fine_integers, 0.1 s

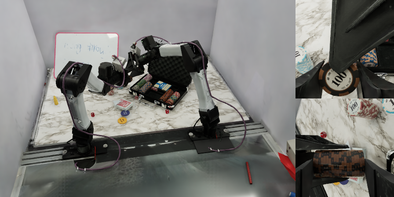R 387 51 155, 14 87 -47, 50 -47 -72, 67. L 367 66 138, 73 -66 -17, -67 -75 1, 40. Camera -797 143 928, 77 -13 -63, -17 -99 0
38681,5112,15500,-20444,-4648,-4671,6702,36742,6618,13829,19661,-7403,16510,3969

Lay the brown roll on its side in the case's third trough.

38678,5112,15501,-20444,-4646,-4669,2662,36757,6610,13827,19663,-7401,16507,6136
